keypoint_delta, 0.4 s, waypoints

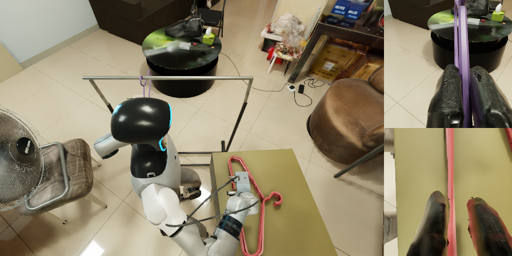R 187 754 222, 6 88 47, 100 -7 2, 15. L -242 676 657, -4 18 98, 100 1 4, 7. Camera 1584, 0 81 58, 100 0 0

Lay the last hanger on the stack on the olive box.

R493506521490496511521467542 L552506503597509470614512488
